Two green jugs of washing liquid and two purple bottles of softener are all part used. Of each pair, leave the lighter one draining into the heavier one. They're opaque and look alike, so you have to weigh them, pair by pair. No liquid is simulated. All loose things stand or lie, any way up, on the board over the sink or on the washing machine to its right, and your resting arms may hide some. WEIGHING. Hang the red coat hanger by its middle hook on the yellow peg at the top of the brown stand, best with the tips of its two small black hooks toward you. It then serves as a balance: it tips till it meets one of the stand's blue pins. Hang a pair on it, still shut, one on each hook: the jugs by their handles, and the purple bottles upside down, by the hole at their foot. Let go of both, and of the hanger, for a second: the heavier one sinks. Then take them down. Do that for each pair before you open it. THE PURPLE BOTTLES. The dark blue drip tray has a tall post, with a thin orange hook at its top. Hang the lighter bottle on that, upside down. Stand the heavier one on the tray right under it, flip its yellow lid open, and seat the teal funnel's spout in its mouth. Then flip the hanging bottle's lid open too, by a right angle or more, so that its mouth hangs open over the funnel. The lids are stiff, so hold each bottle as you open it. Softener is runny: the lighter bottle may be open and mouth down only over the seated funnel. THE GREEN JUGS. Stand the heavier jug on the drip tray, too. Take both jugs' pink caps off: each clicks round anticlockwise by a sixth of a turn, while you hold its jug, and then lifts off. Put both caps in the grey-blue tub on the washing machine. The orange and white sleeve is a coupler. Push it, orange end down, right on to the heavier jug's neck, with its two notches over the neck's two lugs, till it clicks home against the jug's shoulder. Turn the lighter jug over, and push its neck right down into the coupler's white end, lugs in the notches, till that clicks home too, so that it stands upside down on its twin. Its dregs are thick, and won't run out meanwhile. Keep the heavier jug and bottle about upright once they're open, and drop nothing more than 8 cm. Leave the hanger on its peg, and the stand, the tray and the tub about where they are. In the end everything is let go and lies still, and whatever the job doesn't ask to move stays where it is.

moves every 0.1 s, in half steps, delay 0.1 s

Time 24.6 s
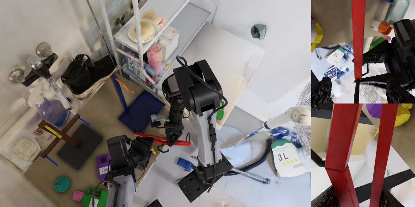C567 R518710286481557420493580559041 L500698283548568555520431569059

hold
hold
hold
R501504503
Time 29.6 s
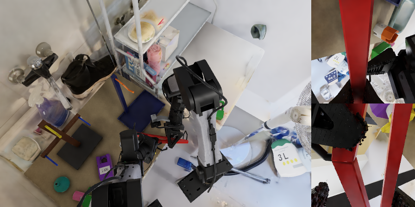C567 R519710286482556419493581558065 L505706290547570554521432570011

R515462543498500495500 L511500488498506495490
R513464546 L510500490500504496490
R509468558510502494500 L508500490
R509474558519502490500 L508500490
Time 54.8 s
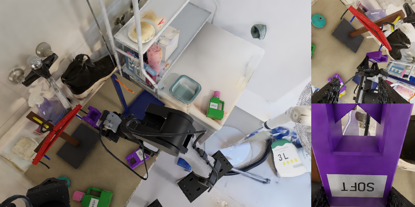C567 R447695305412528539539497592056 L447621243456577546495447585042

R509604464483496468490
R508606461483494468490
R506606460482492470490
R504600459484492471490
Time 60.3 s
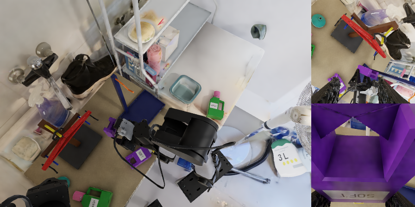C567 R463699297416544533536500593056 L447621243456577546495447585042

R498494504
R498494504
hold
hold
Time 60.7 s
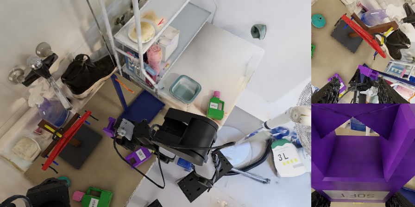C567 R463698297416543533536499593056 L447621243456577546495447585042

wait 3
R499508502493500484490
R500516504488500468490
R502526505482500454490
R507544504477500442490
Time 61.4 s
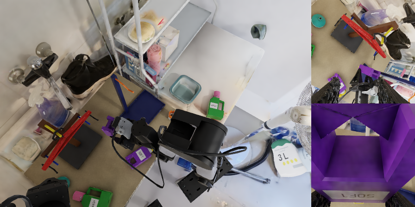C567 R461694299417546532536499593056 L447621243456577546495447585042

R523570496472500430490
R536580493469500424490
R527560497473500433490
R514536503478500445490
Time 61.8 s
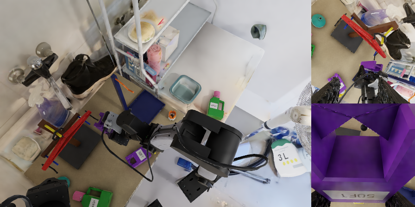C567 R459697300429565527535499594056 L447621243456577546495447585042

R502526505486500460490
R497528505487502470490
R511542497489502474490
R518552492488502475490
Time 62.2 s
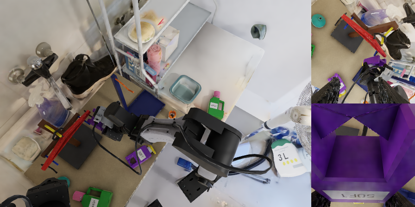C567 R455694303436573525535498594056 L447621243456577546495447585042

R520548493489502478490
R517542494490500481490
R512536495491502484490
R509534496493500484490
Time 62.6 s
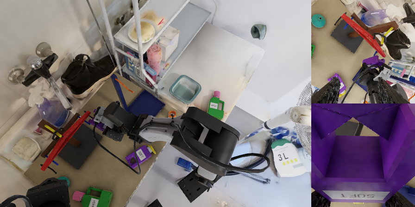C567 R456696303439575524535498594056 L447621243456577546495447585042

R502532496493500487490
R493532501494500490490
R483536506494500490490
R476538510496500491490
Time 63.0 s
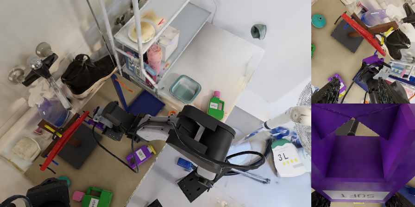C567 R454698304440577524536498593056 L447621243456577546495447585042

R474538513497500494490
R472534517497500496490
R481538505
R489540496496502498490
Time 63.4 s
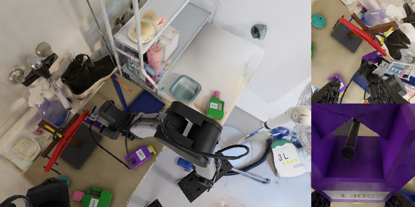C567 R451703306442578523535498593056 L447621243456577546495447585042

R491538484
R490536476
R490536472496500495490
R497534480496502495490
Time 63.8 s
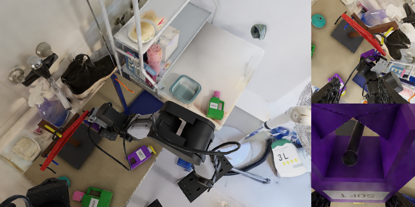C567 R448705303441577523534498594056 L447621243456577546495447585042

R502534485496504495490
R502532488496504495490
R501534482497504494490
R502538480495502493490
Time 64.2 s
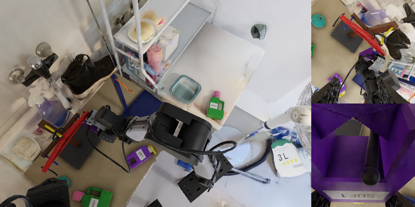C567 R447706302440577523534498594056 L447621243456577546495447585042

R503540479495502493490
R506540481493502492490
R509542480492502489490
R513542480493500487490
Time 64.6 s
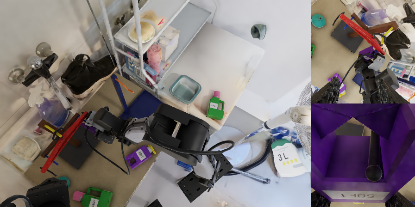C567 R446706302439576524535498594056 L447621243456577546495447585042

R513542480493500487490
R515542481493500487490
R515542481493500487490
R515542481492500486490
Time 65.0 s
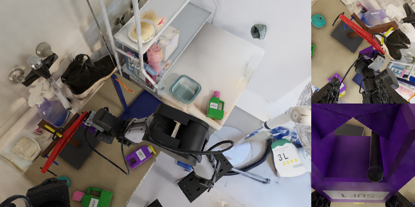C567 R445705302439575525536498593056 L447621243456577546495447585042

R518542480492498486490
R518542480492498486490
R518542480493498484531
R520542481493498484531
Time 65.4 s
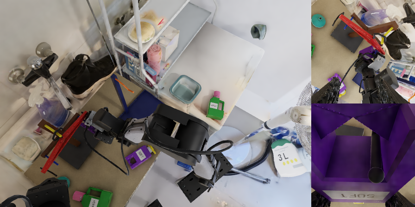C567 R445705302438574525536498593059 L447621243456577546495447585042

R529548477490498481527
R535554474488496475500
R560532462490494472500
R583510452490490469500
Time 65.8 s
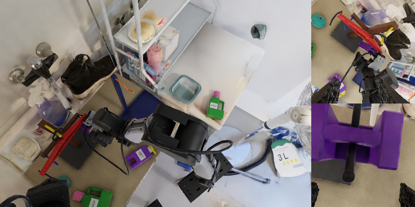C567 R445705302438574525536498593086 L447621243456577546495447585042

R598496447493482462500
R601482449499474461500
R588480457503466461500
R581484460503462461500
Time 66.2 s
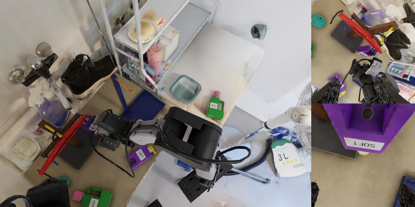C567 R456703297448583520527494596086 L447621243456577546495447585042

R589500455502460455500
R592510453501460453500
R591508454500458454500
R590506456502458455500
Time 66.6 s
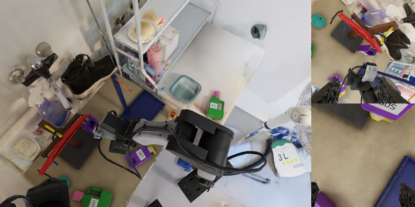C567 R466705291463592513507489599086 L447621243456577546495447585042

R585500462501458457500
R581496465503458458500
R577492465502460460500
R572488464502460463500
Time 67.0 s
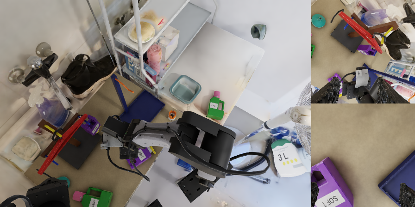C567 R476708285479597508486489598086 L447621243456577546495447585042

R573488463501460462500
R577490460501458462500
R561486472500470470500
R558488477501468469500
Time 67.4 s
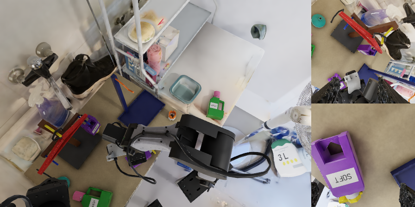C567 R483709280493600506465492594086 L447621243456577546495447585042

R557488479502466467500
R544488483504460468500
R530490487506458469500
R529504498503472474500
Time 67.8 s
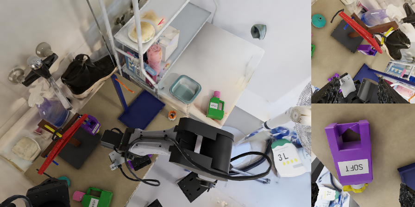C567 R485708277500600508449493586086 L447621243456577546495447585042

R537516502500484475500
R544520504498494478500
R541518504498498483500
R538516505497498485500
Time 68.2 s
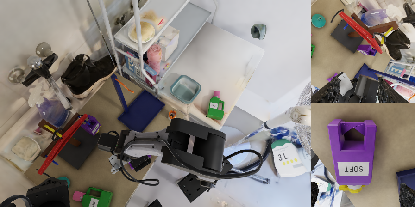C567 R486711277504599509443495582086 L447621243456577546495447585042

R537518504499500486500
R538522505499502486500
R538522505499502486500
R537516504498502487500
